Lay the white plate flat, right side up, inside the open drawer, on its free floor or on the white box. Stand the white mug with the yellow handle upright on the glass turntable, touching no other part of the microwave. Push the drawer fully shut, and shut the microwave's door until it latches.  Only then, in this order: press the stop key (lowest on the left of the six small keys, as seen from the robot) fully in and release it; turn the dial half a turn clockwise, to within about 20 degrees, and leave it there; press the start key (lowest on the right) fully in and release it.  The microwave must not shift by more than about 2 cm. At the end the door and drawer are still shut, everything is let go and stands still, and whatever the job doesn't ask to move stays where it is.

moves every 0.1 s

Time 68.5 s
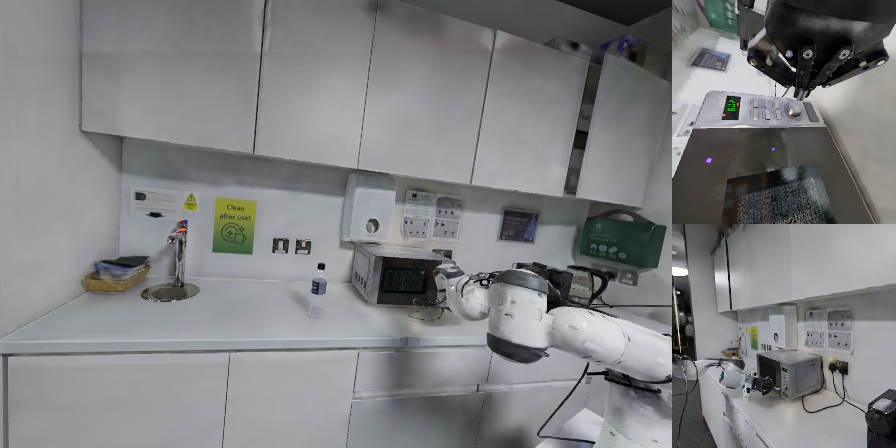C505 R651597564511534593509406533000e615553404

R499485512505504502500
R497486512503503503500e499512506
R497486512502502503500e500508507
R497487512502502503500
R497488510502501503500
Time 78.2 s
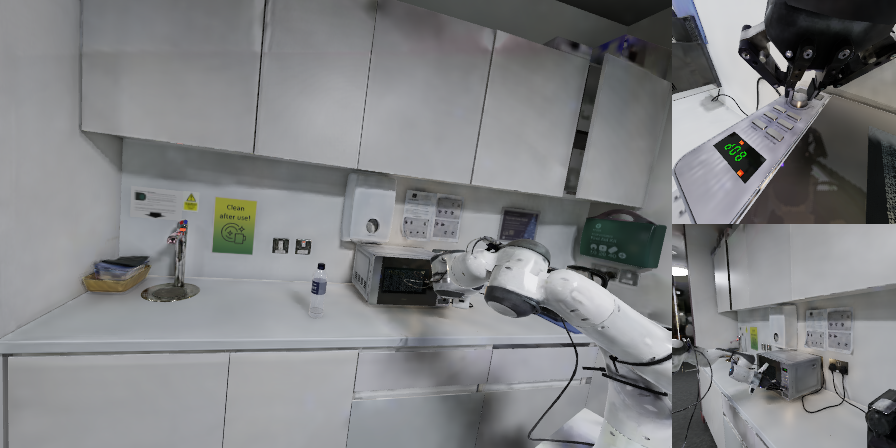C505 R650600573511547588578441522029e625533422

R497501502497499533490
R497501502497500533490
R497500502497500534490e521469504
R497500502497501534490e521471505
R497500503497501534490
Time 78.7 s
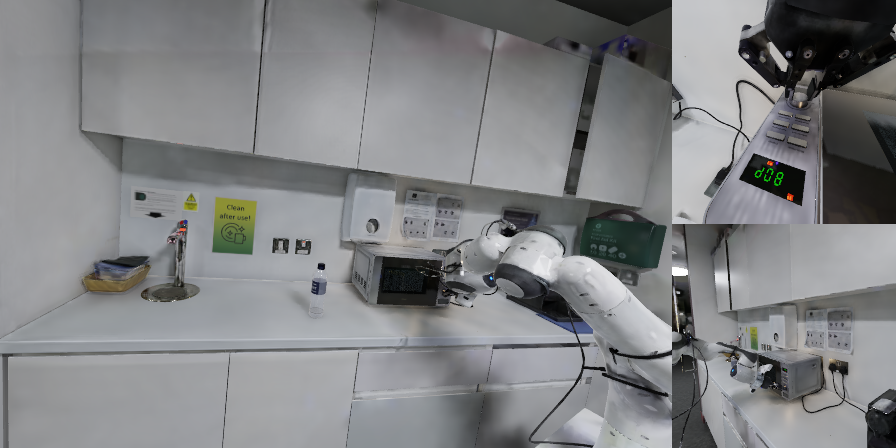C505 R650600573494551586593471523029e632521424

R496500503497501533490
R496500503497501533490
R496500503497502534490
R496500503497502534490
R496500503496502534490
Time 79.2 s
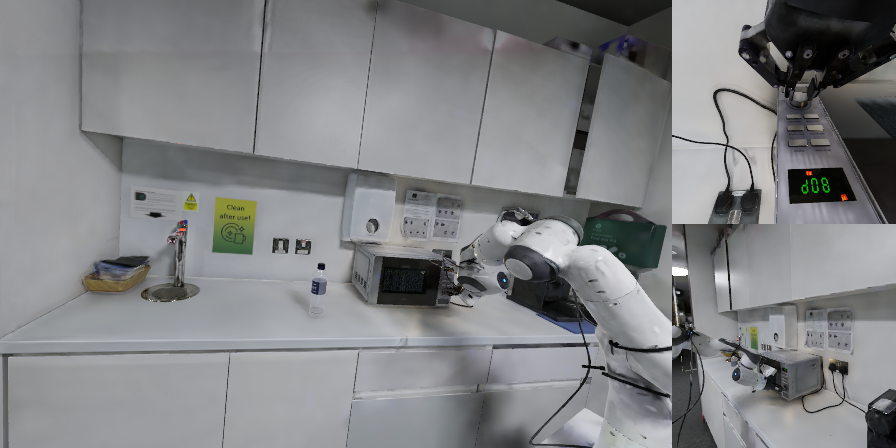C505 R650600573478550584597505522028e641512426

R496500502496503534490
R496499502496503534490
R496499502496503534490
R496499502495504533490
R496499502495504533490
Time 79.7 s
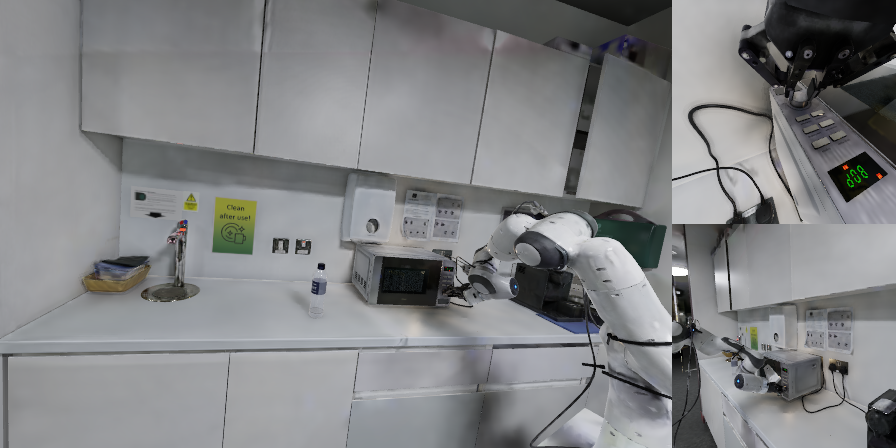C505 R649600573464543583590539519028e651506430

R496499502495504533490
R496499502494504533490
R496499502494504533490
R496499502493504533490
R496498502493505534490e515498512
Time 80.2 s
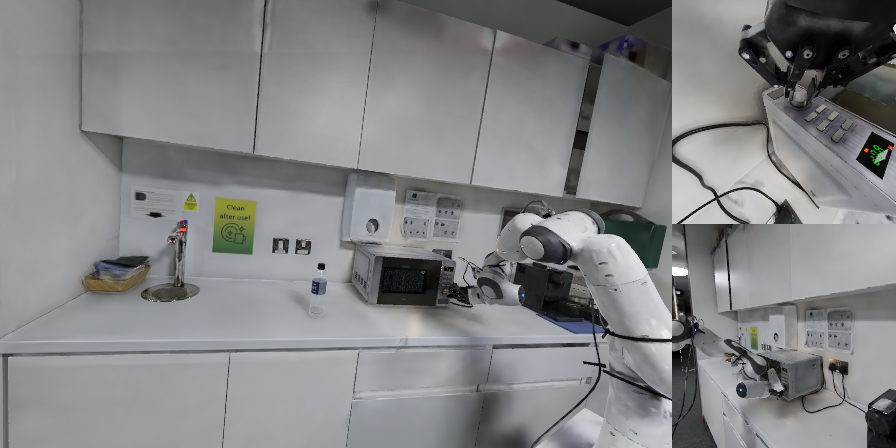C505 R649600573454535582575565514029e657504433

R496498501493505534490e515499512
R496498501492505534490
R495498501492505534490
R496498501492505534490
R496498501492505534490
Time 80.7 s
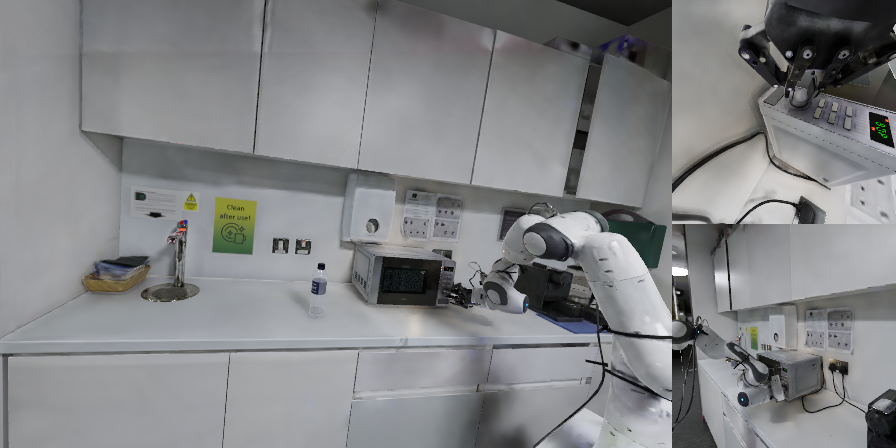C505 R649600573447524581547588505029e663503438

R496498501491504534490
R496498501491504534490e509503511
R496498501491504534490e509504512
R496498501491504534490
R496497500490504534490
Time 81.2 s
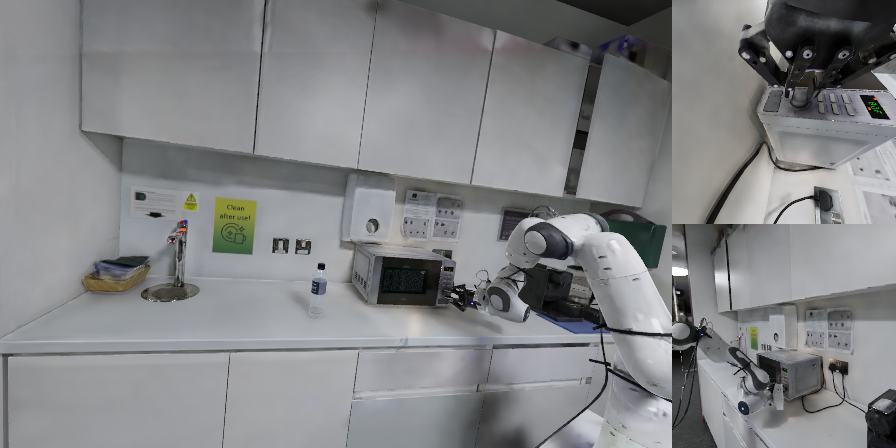C505 R649599573444513582515599495029e667503442

R496497500490503534490
R496497500493502526490
R496498500495501519490e502504506
R496498500497501514490e501503504
R496498500498500511490
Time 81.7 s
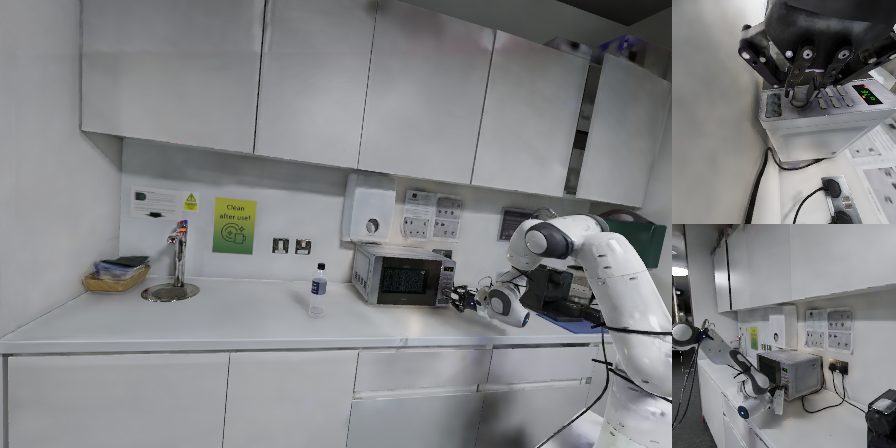C505 R649599573444507583497599489029e669504443

R496498500498500510490
R496498500498500509490
R496498500498500509490
R496498500498500508490
R498499501498500508520
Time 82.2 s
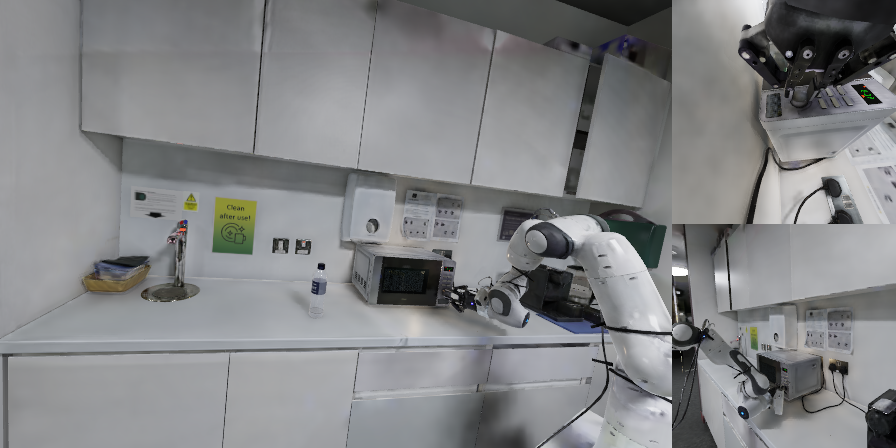C505 R649599573444507583496599489029e670504444

R501500501498500508520
R503500492498500508519
R505503482498500508512
R509500473496501505478
R512494466495501503475e522477477
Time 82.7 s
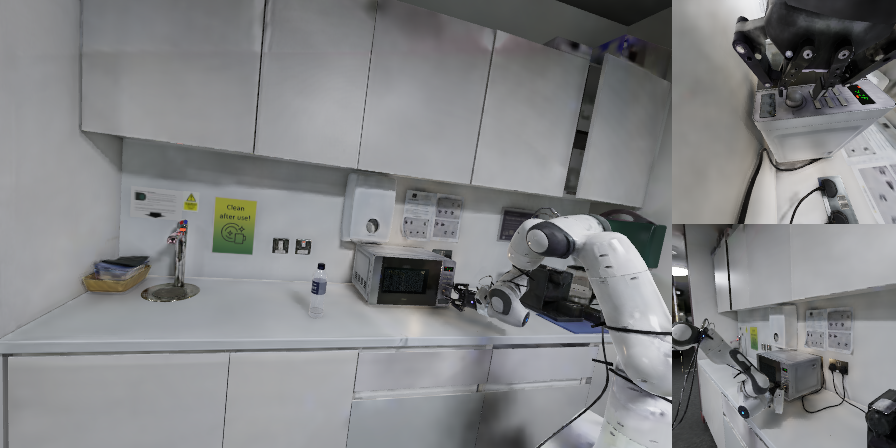C505 R649597574444505583495599491048e670503443

R513486468494501501460e526473471
R514475474495501500460
R510484480494501500469
R505507483492500500479
R500527485491499500489
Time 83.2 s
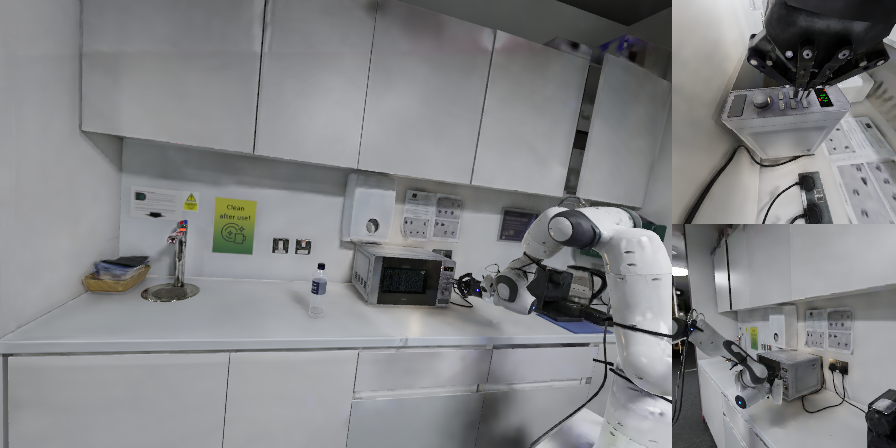C505 R653581572446503584495600493000e679495434

R498539488491499499500
R498543490491499499500
R498542490491499500500
R498542490491499500500
R498542490491499500500
R498542490491499500500
R498542490491499500500
R498538491492499500500
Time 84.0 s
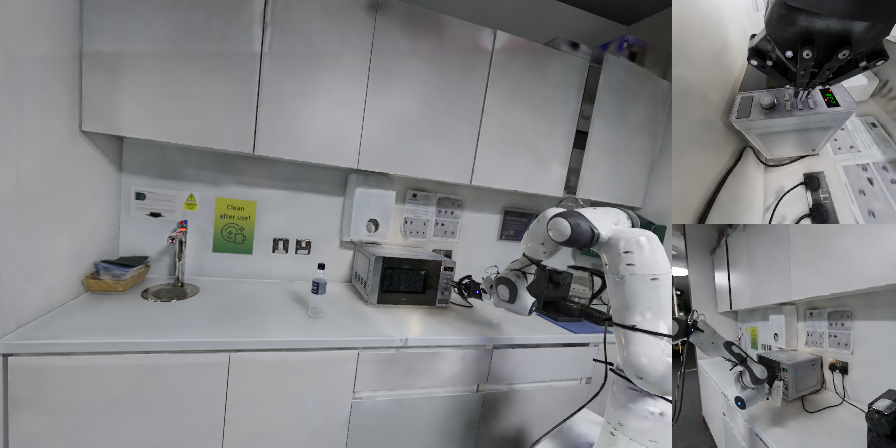C505 R653586571446507584496599489000e678496435

R498527493494499501500
R498514496496499501500
R499502498
R501495499
R502494500
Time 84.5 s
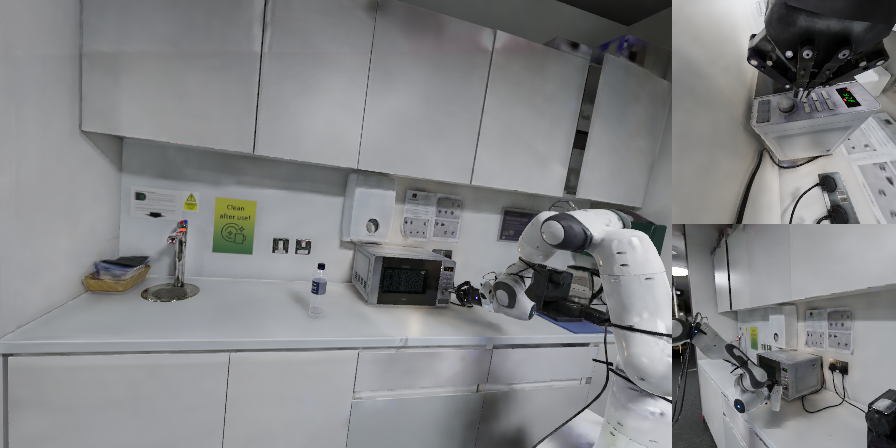C505 R652593569446511583496599484000e676497437

R502494500
R500494500
R499494500
R499495499
R499497499
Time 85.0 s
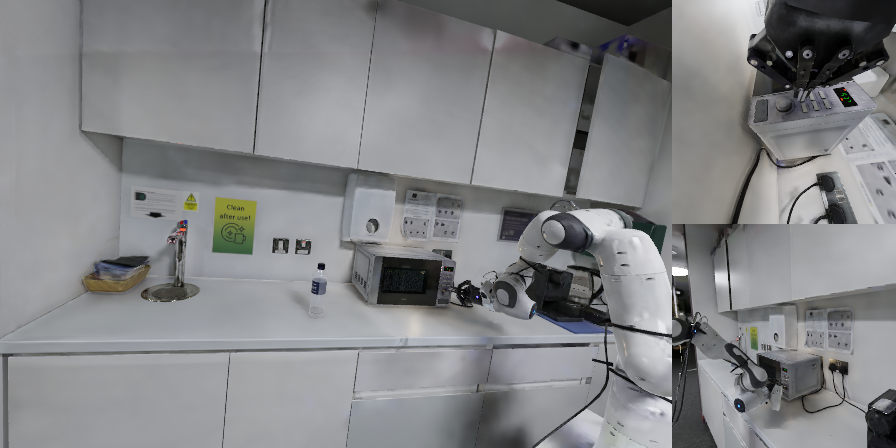C505 R652591570445511583496599485000e676497437

R500498499
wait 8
R499501504
R498500509
R498500510
R498500513
R497501515
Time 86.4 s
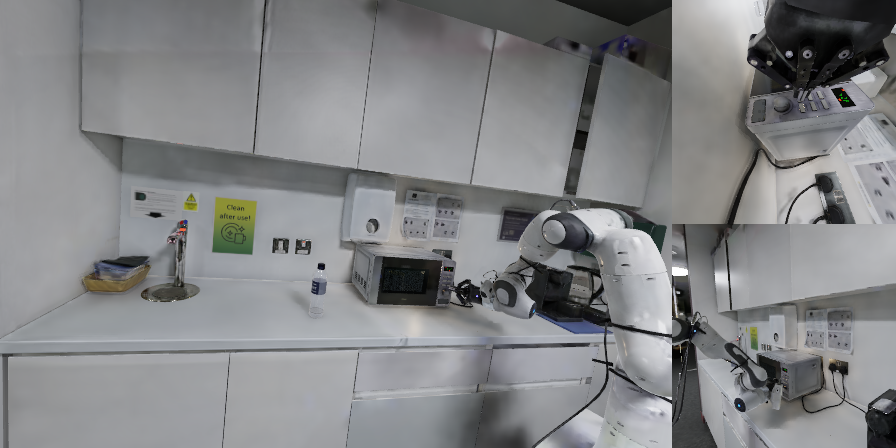C505 R652590570445510583496599485000e676497437

R498503514
R498505516
R497506518
R498507517
R498508518
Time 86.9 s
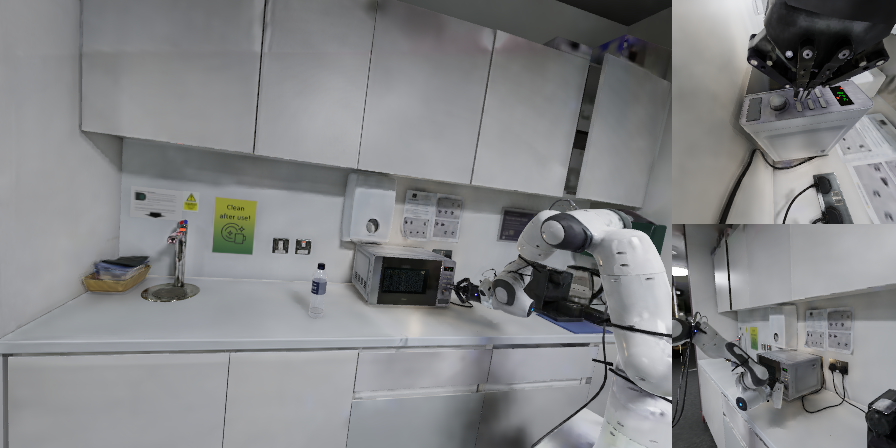C505 R651589572445509583495599486000e676497437

R498509519
R498509518
R499509516
R500509514e498508512
R500509512e499507511
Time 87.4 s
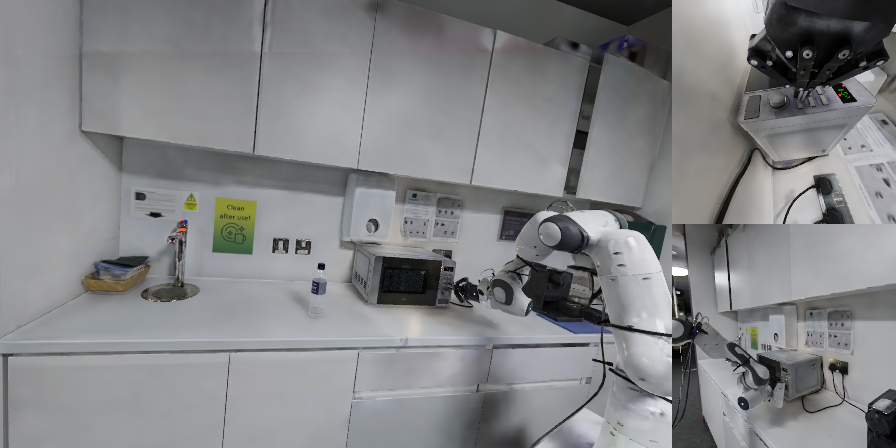C505 R650589574445509583495599486000e675498438

R501508512
R500508510
R499506507
R499504506
R500500500
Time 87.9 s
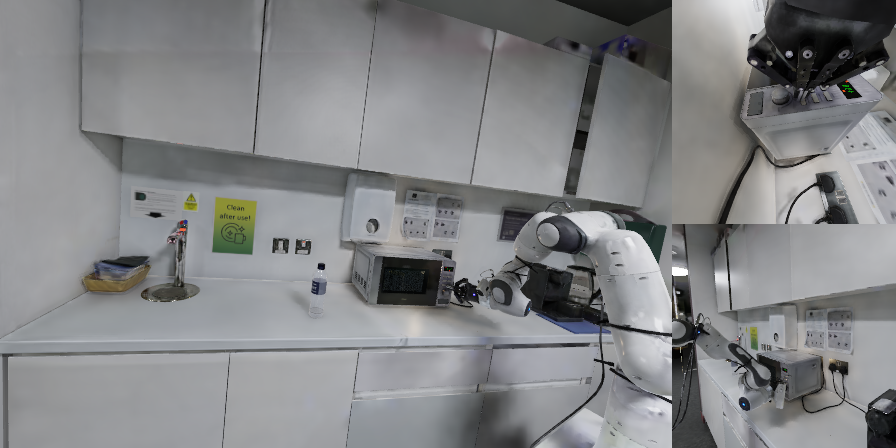C505 R651591575445510583495599485000e675499440

R500500500
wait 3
R502499488500500500514
R505498476500500500507
R507495465501500500540
R508490458501500501540
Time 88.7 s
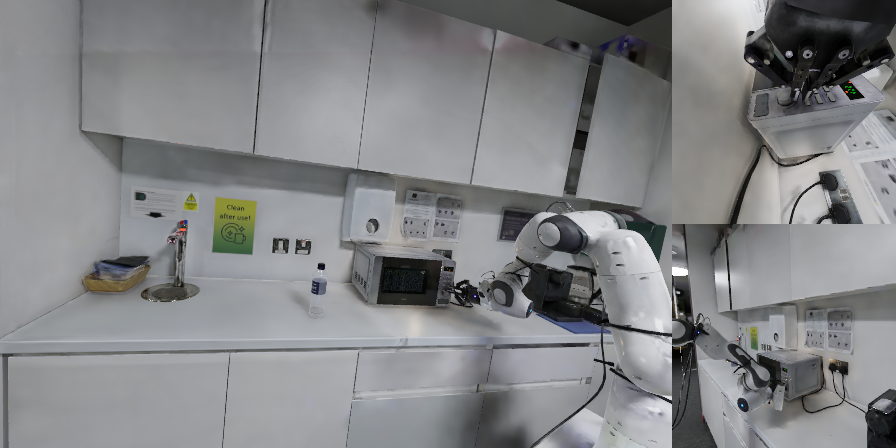C505 R652593572446512583496598483015e676498439

R508485456502499501540
R506482457503499501533
R506483461503499500523
R504485468503499500514
R503487471503499500538
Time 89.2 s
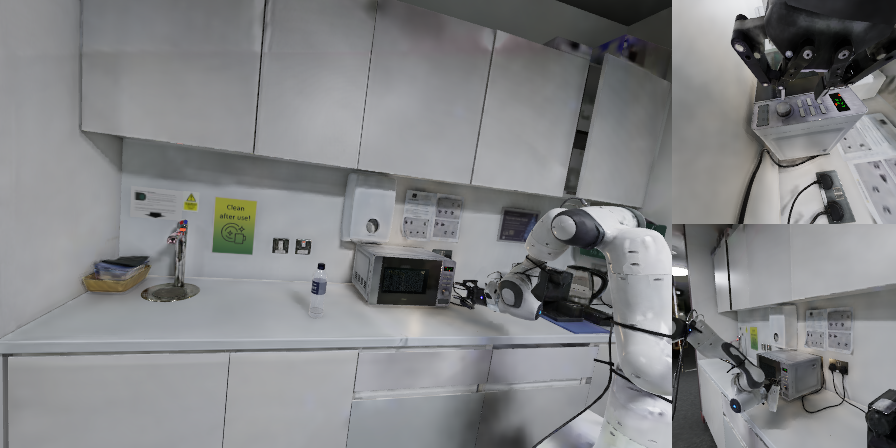C505 R654591564446512583495598483055e680494433

R502489473502499500534
R502490474502499500530
R502489474502499500521
R503489474502500500511
R503489474
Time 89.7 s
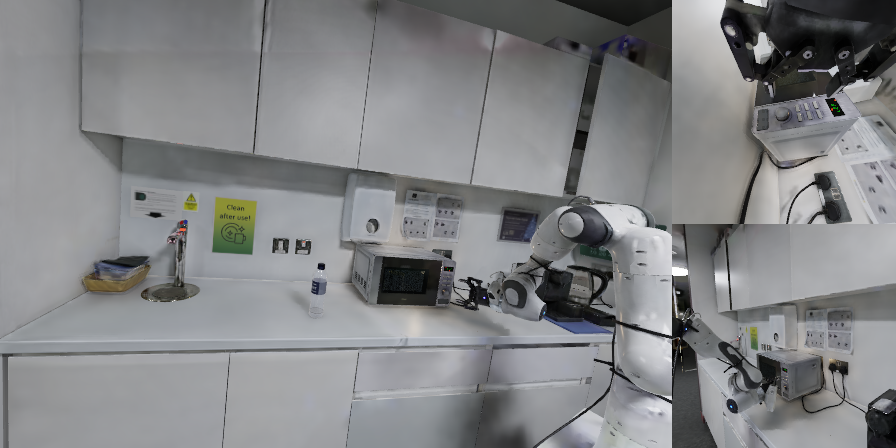C505 R655589561445511583495598483087e682492430

R502490477
R501491480
R501493482
R501494483
R501495484
